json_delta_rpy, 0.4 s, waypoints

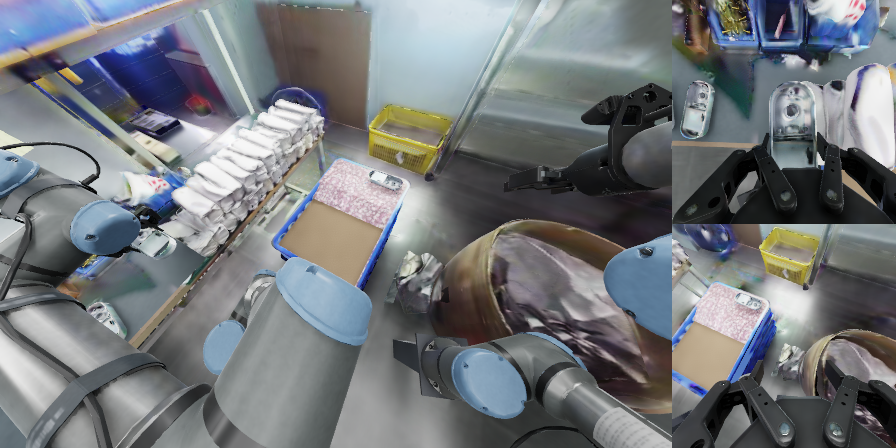R 371 -368 418, 47 0 -88, -1 -100 0, 87. L 236 584 311, 11 29 -95, 93 -37 -1, 66. Camera 66 -1 761, 49 11 -87, 10 -99 -7

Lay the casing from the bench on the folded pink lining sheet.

{"right": {"position": {"x": 0.0, "y": -0.1, "z": -0.1}, "rotation": {"roll": 0.0, "pitch": 0.0, "yaw": -0.1}, "grip": 1.00}, "left": {"position": {"x": 60.8, "y": -113.1, "z": 86.2}, "rotation": {"roll": 0.1, "pitch": 0.0, "yaw": 0.0}, "grip": 0.62}}
